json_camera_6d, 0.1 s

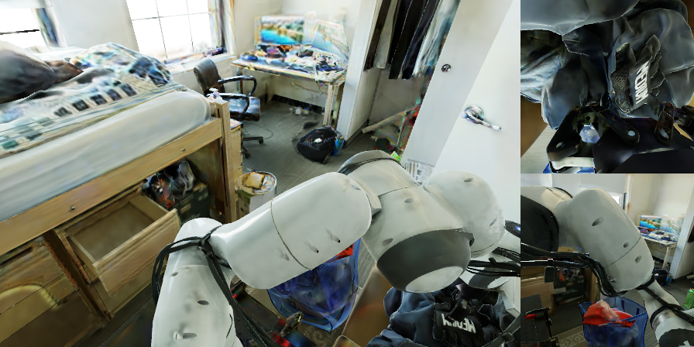R 572 400 786, 0 81 58, -65 44 -62, 81. Camera 1526, 0 -81 -59
{"arm": {"position": [0.572, 0.400, 0.786], "rotation": [0.760, 0.380, -0.528, -0.650, 0.445, -0.616], "gripper": 0.081}}

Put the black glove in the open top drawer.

{"arm": {"position": [0.572, 0.400, 0.786], "rotation": [0.758, 0.382, -0.529, -0.653, 0.443, -0.614], "gripper": 0.040}}
